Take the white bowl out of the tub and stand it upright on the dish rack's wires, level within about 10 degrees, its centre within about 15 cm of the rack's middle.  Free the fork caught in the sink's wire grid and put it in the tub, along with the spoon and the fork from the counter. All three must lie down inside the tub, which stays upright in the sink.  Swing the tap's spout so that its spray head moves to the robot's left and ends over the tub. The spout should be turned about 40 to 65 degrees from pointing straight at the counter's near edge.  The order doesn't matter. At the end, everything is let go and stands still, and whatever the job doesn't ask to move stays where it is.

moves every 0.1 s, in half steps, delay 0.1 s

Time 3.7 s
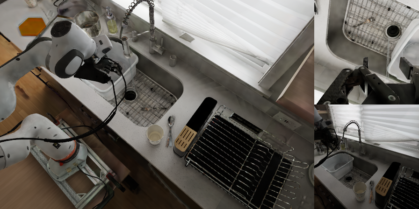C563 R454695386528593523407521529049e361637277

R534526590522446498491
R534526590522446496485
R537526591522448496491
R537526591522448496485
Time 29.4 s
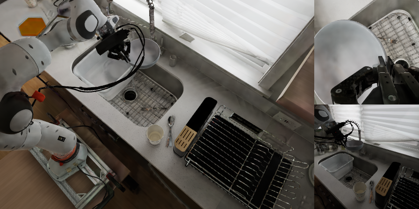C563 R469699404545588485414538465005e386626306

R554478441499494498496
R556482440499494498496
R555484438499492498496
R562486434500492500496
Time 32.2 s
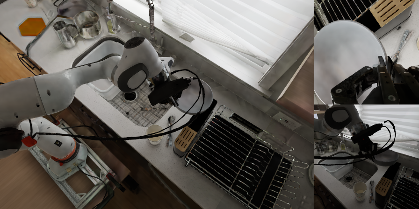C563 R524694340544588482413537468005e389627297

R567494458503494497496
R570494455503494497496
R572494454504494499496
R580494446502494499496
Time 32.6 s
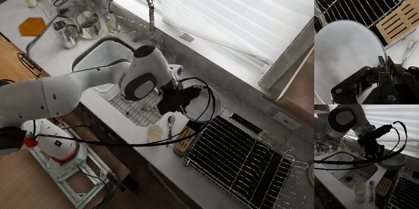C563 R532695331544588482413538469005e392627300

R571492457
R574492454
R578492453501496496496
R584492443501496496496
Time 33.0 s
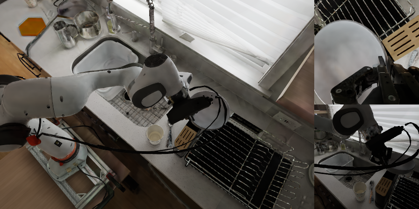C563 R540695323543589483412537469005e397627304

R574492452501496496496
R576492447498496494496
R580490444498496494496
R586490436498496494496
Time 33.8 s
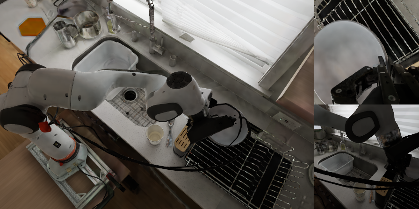C563 R556696307542589484412537470005e409630317

R577508443496498493496
R571528451496498493496
R566546462496496493496
R563560465498496494496
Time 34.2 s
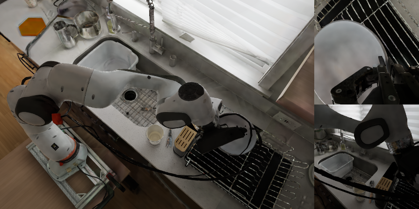C563 R563701299542589483412536470005e418635324

R556572470498496494496
R549574474498498492496
R538556481500498492496
R531548485500498492496
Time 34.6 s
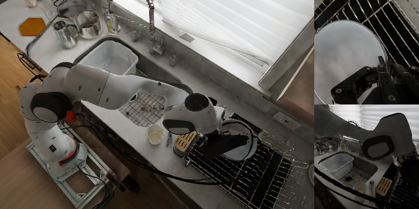C563 R568713297542589482412535469005e424639327

R525540487502496493496
R521528488502496493496
R517526487504496491496
R513522488504498491496
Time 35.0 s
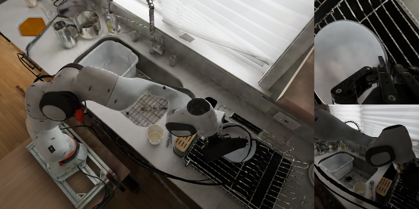C563 R570720296542589481412535469005e428641329

R511520488504498491496
R509516489502498493496
R509512489502496493496
R509510489502496493496
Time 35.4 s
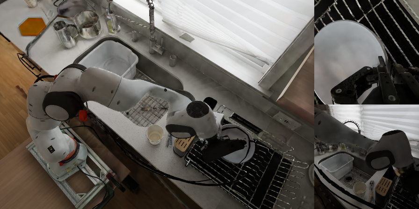C563 R570724296542589481411535469005e429642329

R509510489504496491496
R509512489504498491496
R507510488504498493496
R505508488503498495496
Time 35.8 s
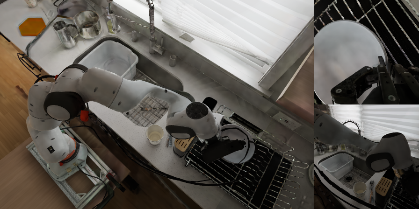C563 R571725296543588482412536469005e430643329

R505506488503498495533
R505506488501496496533
R503506489501496496531
R503508489501498496523
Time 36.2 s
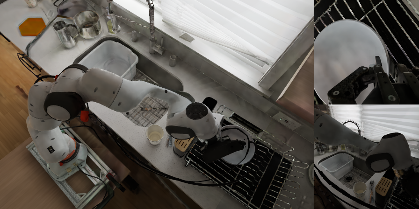C563 R571725296544588482413537469023e430643329

R499510490501498498514
R498510492502498499506
R497508497
hold
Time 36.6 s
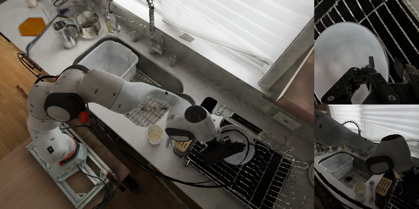C563 R571726295545588483413538468037e430643328

hold
R499498504
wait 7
R483470505
R466442512
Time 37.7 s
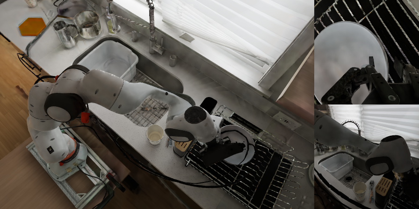C563 R572726295545588483413538468037e429642328

R452424516501512504500
R441418521505526509500
R440430521509540516500
R447440519509548518500
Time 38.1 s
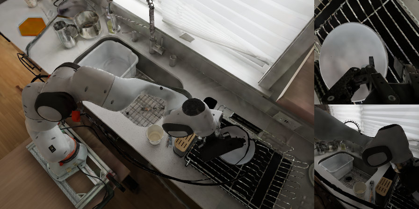C563 R567715298543589482411538475037e424639327

R457446516507554519500
R465450514504556520500
R467454516502558520500
R468456513500558521500
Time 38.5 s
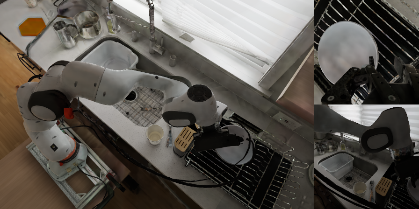C563 R560708303530594482405530499037e422637328

R474464510498560515500
R479472508498562509500
R480480510499562502500
R479484512500562500500
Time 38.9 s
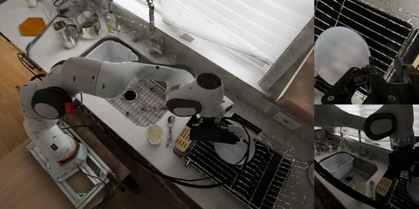C563 R556703307519596480406524526037e423638330

R475486515501562498500
R474484518503562497500
R470486519503562497500
R466488520505562496500
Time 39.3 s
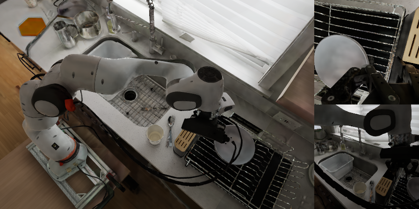C563 R552703310516597479417524551037e422638331

R463488523508562498500
R459490524508562498500
R458490527510562497500
R456492527510560497500
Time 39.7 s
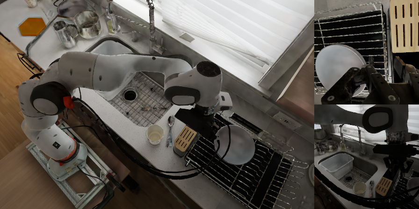C563 R549702315513597480435524573037e420638332

R454494528512560497500
R452498528512560497500
R449498527512562497500
R448498527512562497500
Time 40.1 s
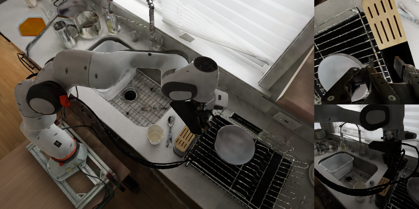C563 R545701320511598483458520588037e417636332

R448498527512560497500
R449500525512560497500
R448500521510560497500
R449502519510560497500
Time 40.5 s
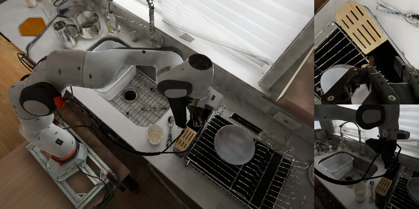C563 R540701326510599488485514598037e413634329

R452504516508560498500
R455506517510558497500
R459508516507558496500
R461510515509558495500
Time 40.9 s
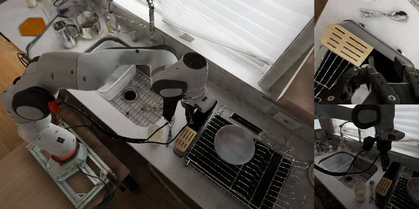C563 R534701330508599492512508599037e409631325

R463514515509560493500
R465516514509560493500
R466520514507558494505
R467522516504558493505
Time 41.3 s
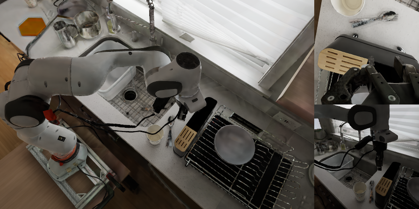C563 R530703333508599494539502592039e406630319

R469524515500558494500
R470526517496558493500
R471528516494558493500
R475530513491558492500
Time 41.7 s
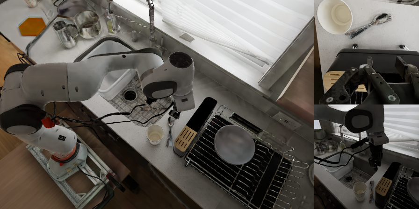C563 R526706337509599493562500578043e404629314

R476532511490558493500
R479532506490560493500
R480534504490560493500
R484536501488560493500
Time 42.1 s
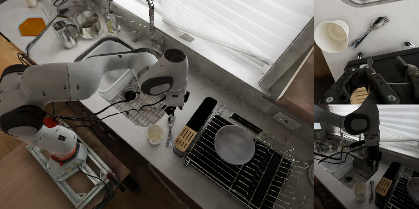C563 R523711341508599488581500558043e403628314

R485540498487560491500
R489542497485560492500
R490546495485560492500
R492546494483560492500
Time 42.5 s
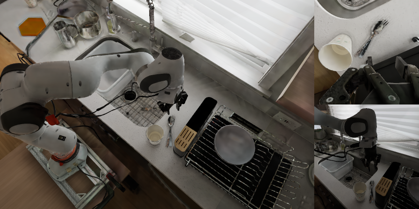C563 R519716343506598484594500534043e403628316

R495546491483560492500
R495546491483560492500
R497546490483560492500
R497548490485562492500
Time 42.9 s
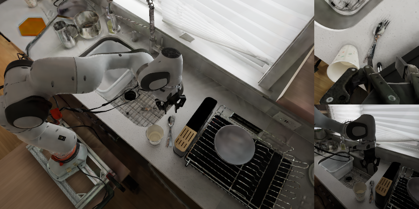C563 R517722344503597478600498508043e404629320

R499558484488550493500
R501566481490538495500
R504566476493526496500
R504550478493518498500
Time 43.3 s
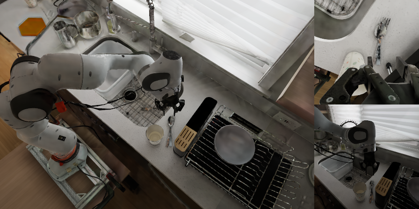C563 R517730344501597474599496489043e406630325

R505542480495514497500
R505534482495510497500
R505532482498510499500
R505530482498508499500
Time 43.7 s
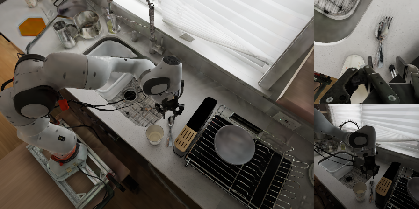C563 R517735342501596473599496487043e407631328

R505528482498508499500
R506526484496506499500
R506526484496506499500
R506526484496506499500
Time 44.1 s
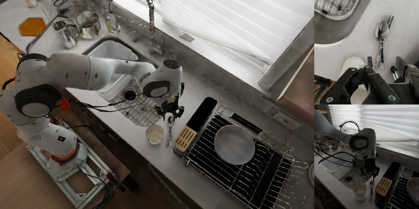C563 R517738341500596473599496485043e408632329

R506520486
R504514486
R505510488
R504508491
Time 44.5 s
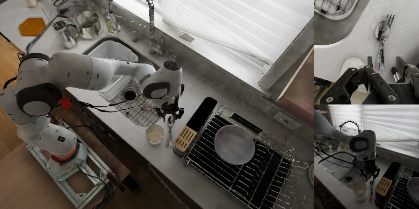C563 R517740340500596473599495485043e408632330

R504508491
R504508491
R504506493
R503504495
hold
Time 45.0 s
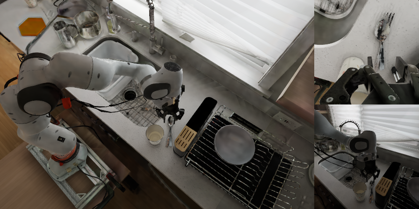C563 R517741339500596472599495484043e409632330

hold
hold
hold
hold
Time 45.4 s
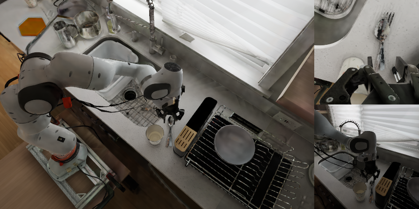C563 R517741339500596472598495483043e409632331

hold
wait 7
R502516491502496499495
R502532487504494499495
R505550480506492498491
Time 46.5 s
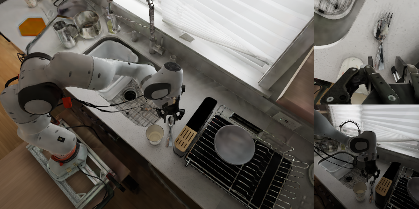C563 R518741339501596472598494483037e409633331

R504564476508490498495
R502570477508490498493
R500570477508488498500
R499566482506490500500
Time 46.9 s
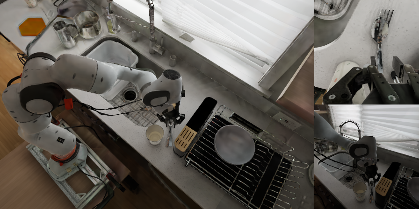C563 R519749335504597475599492485028e411633332

R498562484504492501500
R499552488502492501500
R500544492501494502500
R499532496501494502500
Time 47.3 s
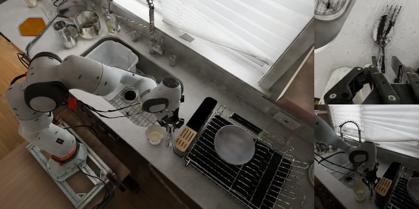C563 R519756333504597476599493486028e413635334

R499520498501494502500
R499514498502494501500
R499508498502494501500
R499506498502494499472
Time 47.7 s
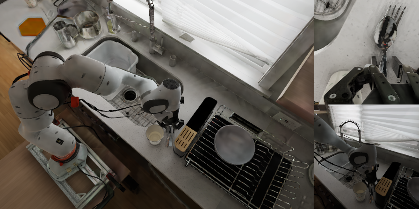C563 R519758333503597476599493486028e414636336

R499506498502494499472
R498506501502494499475
R496506499501496502484
R496506499501498502492
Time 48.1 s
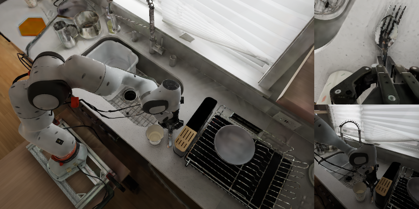C563 R520758333504597476599493488007e414636336

R494506500501500502493
R494506500501500502493
R494506500
R494506500
R494506500
R494506500
R493492504
R494480508
R493462519
R492444531
R494426545
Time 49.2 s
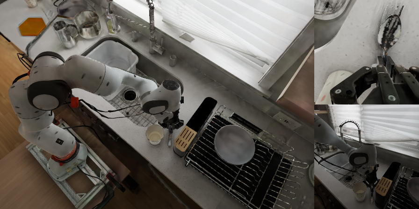C563 R520757334505597478599493489007e413635335

R494414554
R496428538
R495446520496506499493
R495466504494506500493
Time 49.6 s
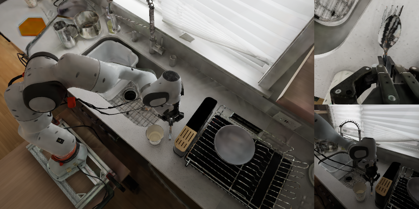C563 R520749342505598480599493491007e411634333

R495476495494506500493
R495478495494506500493
R495478495494506500493
R496480499494506500493
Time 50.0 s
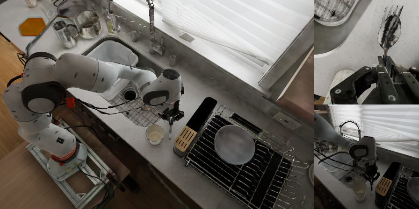C563 R520748341504597478599493490007e410633332

R496484501
R498490501
R499496498
hold
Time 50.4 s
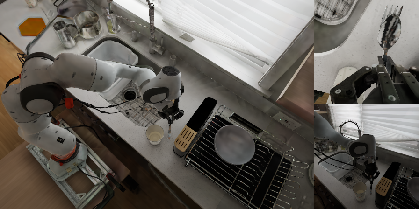C563 R519746341504597476599493488007e410633331

hold
hold
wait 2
R501496527
R501488554
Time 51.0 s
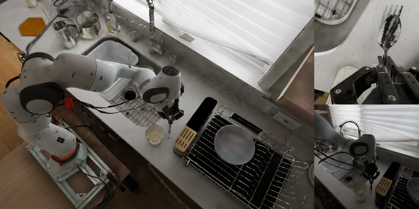C563 R519746342504597476599493488007e409633332

R491484579501496502493
R483484594501494502493
R474488599501492502493
R480494570502494499493
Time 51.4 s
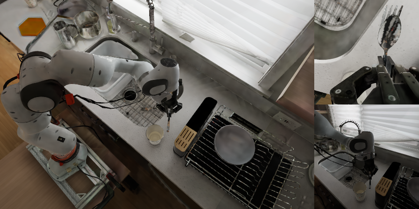C563 R517743354505597476599493491007e408633333

R468498561502490501493
R455498554502486501493
R440498561502482501493
R443500549502484501493
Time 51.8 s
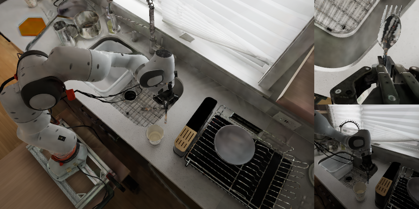C563 R512743363506597476600493498007e407633333

R436502552505484503493
R429502551505482503493
R423504557505480503493
R435504548505484503493
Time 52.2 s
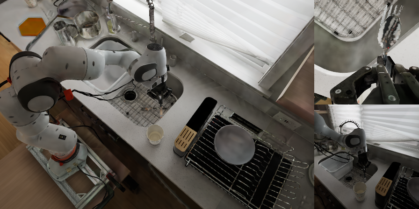C563 R504743371508597476600494507007e404631331

R431504551505484503493
R429506551505482503493
R423506557504480501493
R436506545504484501493
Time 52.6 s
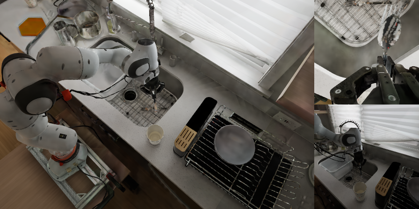C563 R495743379509597477599495516007e402630328

R432508546504482501493
R431508549505482503493
R425510557505480503493
R438508547504484501493
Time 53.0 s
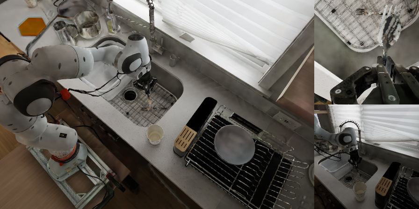C563 R486743387510597478597496524007e400629326

R437508547504482501493
R433510550506482500493
R427510556506480500493
R440510546506484500493
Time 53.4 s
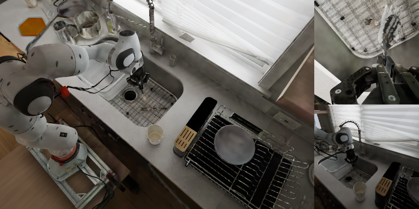C563 R477744395511597479594497533007e398629326

R439510549506482500493
R438512551506480500493
R430512560506478500493
R441512550506482500493
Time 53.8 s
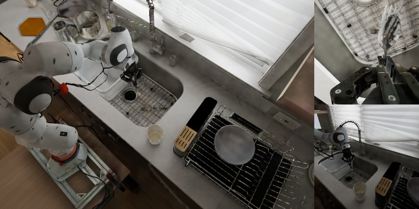C563 R467745402512597480591497541007e397628326

R440512552506482500493
R439514555506480500493
R430516562507478502493
R444516551507482502493
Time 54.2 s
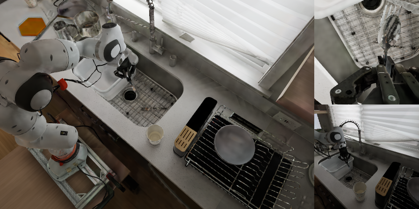C563 R458745409514597482587497549007e395628327

R441518554507482502493
R439520557507482502493
R429522566507478502493
R443522556505482503493
